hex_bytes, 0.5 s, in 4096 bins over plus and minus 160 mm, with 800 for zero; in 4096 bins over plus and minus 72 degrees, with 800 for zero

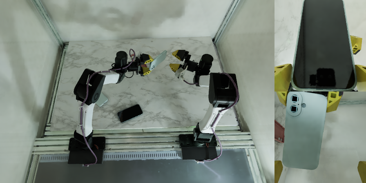R 187 786 606, -90 1 43, 0 -100 2, 93. L 63 812 591, 99 8 15, 6 -99 15, 75. Camera 985, -2 89 46, 100 2 0

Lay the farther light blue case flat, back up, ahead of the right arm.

8037FA8037FF8027FD0008057EE8008017FA7FD501
